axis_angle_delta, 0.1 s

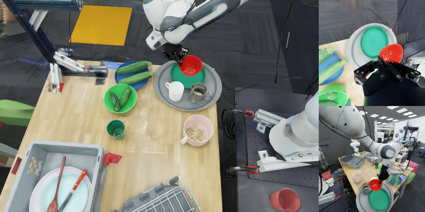R 470 -299 140, -38 4 -92, -91 18 38, 4. Camera 480 323 909, 6 -45 -89, -99 -14 0

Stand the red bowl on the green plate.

position: 0.3 -1.5 -2.1; rotation: 0.39 -0.01 0.92 6.3; gripper: 0.0
